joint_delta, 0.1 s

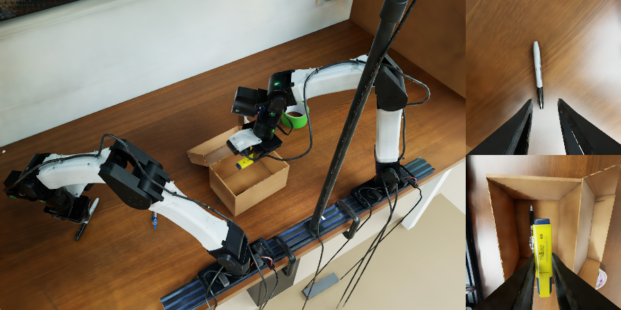R joints 52 103 82 -57 -4 -43, 227 61 131, 5 22 -97, 100 6 7, 23. L joints 47 133 112 -71 14 93, 327 548 67, 14 -19 -97, -71 -70 3, 35. Camera -395 496 1045, 55 -32 -77, -50 -86 0

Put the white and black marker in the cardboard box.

R500500524490485486477 L508505513499509499500
